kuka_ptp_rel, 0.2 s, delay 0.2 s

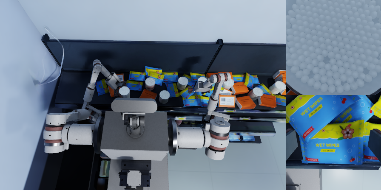R joints 135 -68 -85 -118 31 148 10, 396 -403 100, 25 0 -97, 1 -100 0, 78. L joints -116 -95 116 -115 -54 125 50, 387 104 64, -24 -52 -82, -91 41 1, 76. Camera -198 -33 1171, 47 1 -88, 3 -100 0

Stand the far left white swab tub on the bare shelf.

L: PTP_REL {A1 0.94, A2 1.40, A3 -2.48, A4 -2.68, A5 6.98, A6 -3.57, A7 -8.14}
L: GRIP(57.1)
